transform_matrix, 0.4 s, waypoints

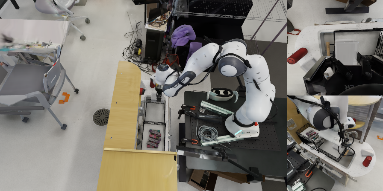R 551 -164 185, 0 5 -100, -2 100 5, 62. Camera 572 594 1469, 6 -51 -86, -99 -12 0
matrix: -1.000 -0.015 0.005 0.551 -0.015 0.998 0.054 -0.164 -0.005 0.054 -0.999 0.185; gripper: 0.062

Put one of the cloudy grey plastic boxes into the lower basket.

matrix: -1.000 -0.019 -0.007 0.559 -0.019 0.998 0.055 -0.061 0.006 0.055 -0.998 0.159; gripper: 0.022
